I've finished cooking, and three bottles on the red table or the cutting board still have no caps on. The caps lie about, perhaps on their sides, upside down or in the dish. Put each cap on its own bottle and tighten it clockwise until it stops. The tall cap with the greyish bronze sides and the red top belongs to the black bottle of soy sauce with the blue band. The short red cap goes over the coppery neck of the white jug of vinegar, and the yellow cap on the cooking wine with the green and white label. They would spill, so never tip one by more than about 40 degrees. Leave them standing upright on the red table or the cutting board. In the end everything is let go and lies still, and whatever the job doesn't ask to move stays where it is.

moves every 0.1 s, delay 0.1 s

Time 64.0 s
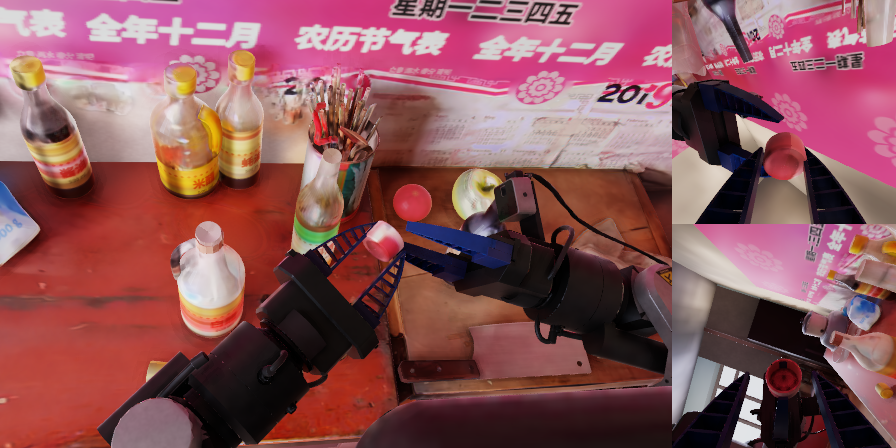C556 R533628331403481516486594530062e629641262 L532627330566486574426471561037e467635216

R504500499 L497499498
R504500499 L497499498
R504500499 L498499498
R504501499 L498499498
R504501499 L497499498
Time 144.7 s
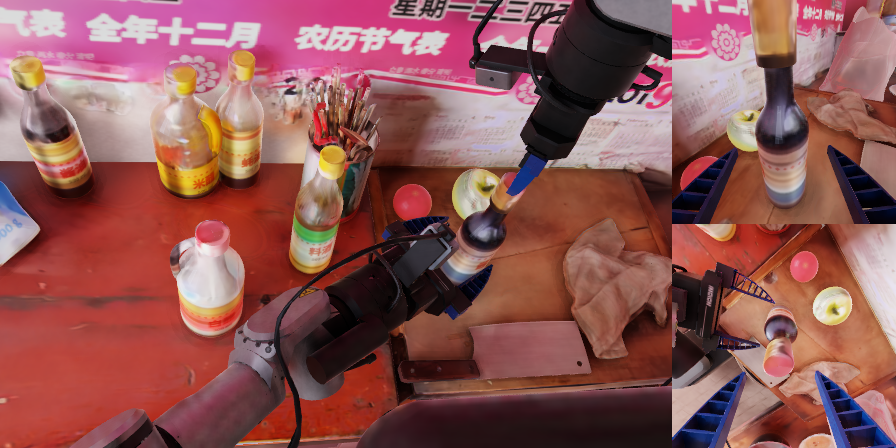C556 R579638364501600500554499584069e620552320 L572675360580513559560500420088e477641271

R500495500 L499495500
R500495500 L499495499
R500494500 L499496499
R499494500 L499496500
R499495500 L499496500
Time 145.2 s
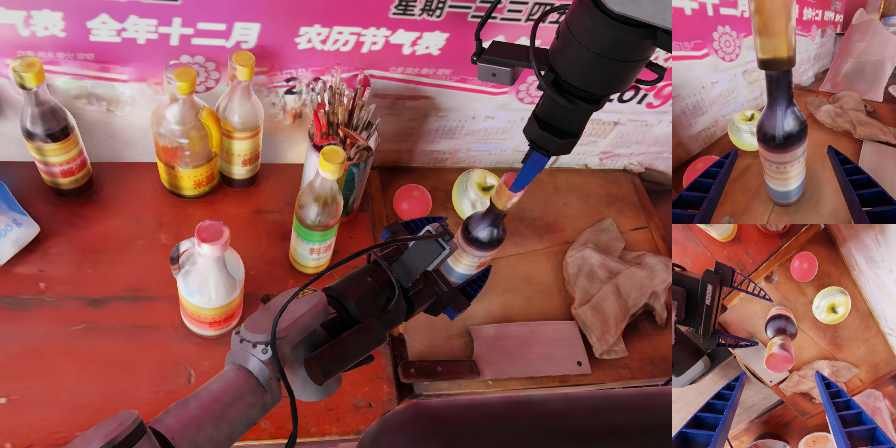C556 R579637364501600500554499584069e620551320 L571674359580513559560500420088e476641270

R499497500 L499496500
L500497501
L500497501
L500497501
L500496501
L500497501
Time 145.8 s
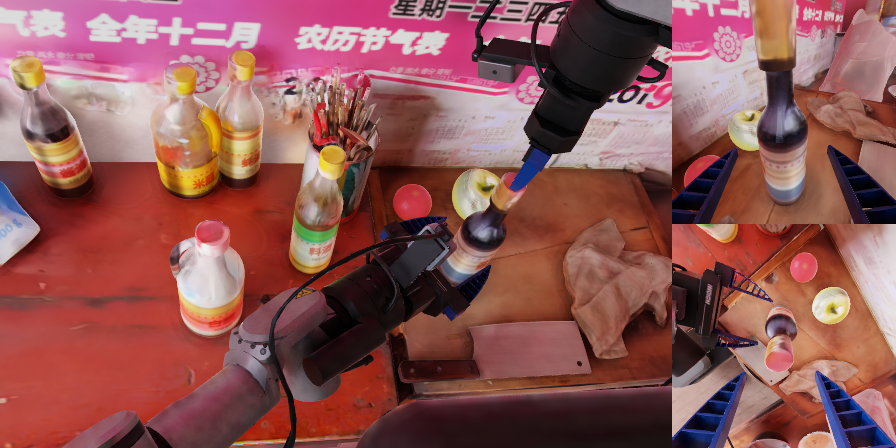C556 R578636364501600500553499585069e620551320 L571673359580513559560500420088e475641270

hold
hold
hold
hold
hold
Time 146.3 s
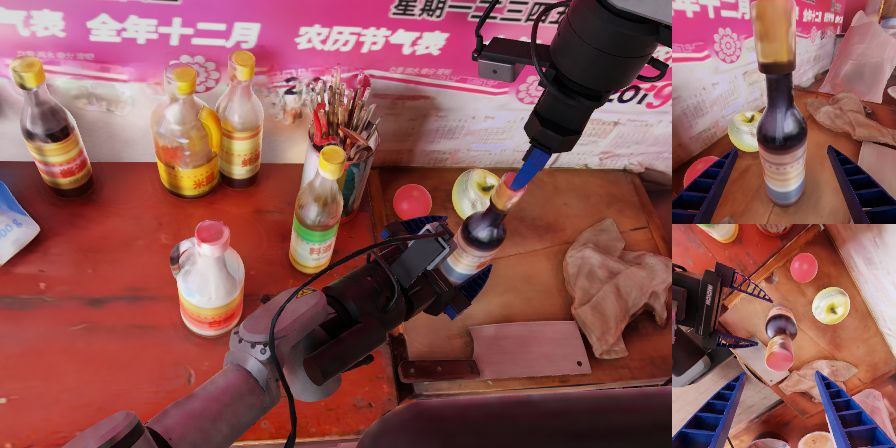C556 R578636364501600500553499585069e620551320 L571673359580513559560500420088e475641270

hold
hold
hold
hold
hold
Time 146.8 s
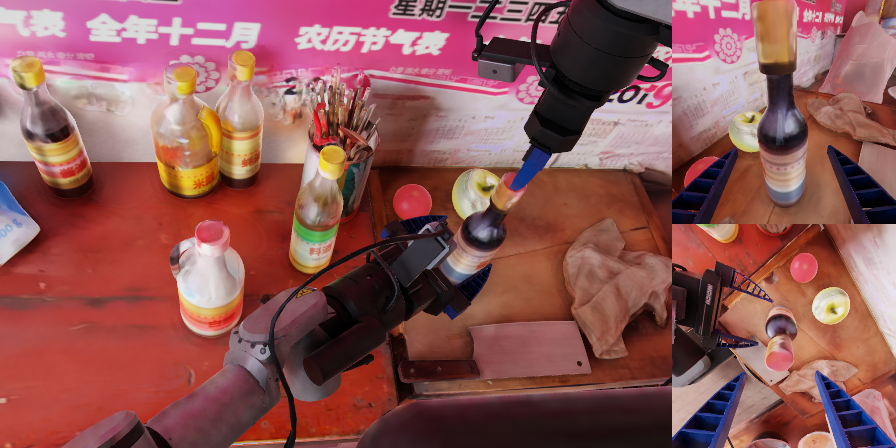C556 R578636364501600500553499585069e620551320 L571673359580513559560500420088e475641270

hold
hold
hold
hold
hold
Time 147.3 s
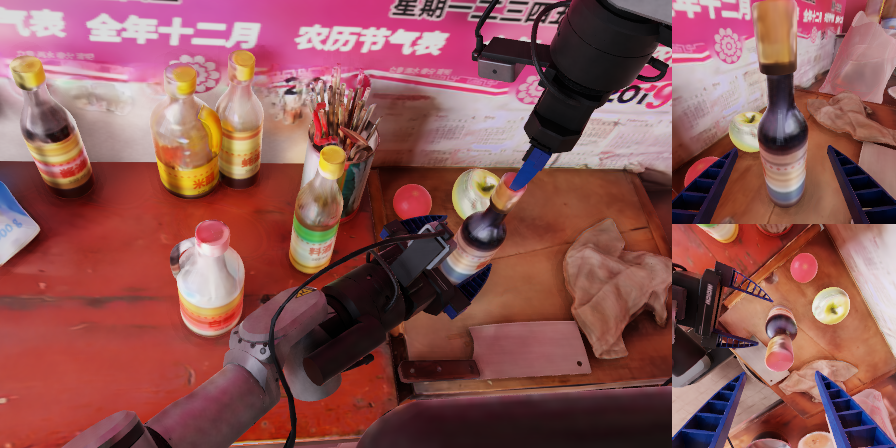C556 R578636364501600500553499585069e620551320 L571673359580513559560500420088e475641270

done
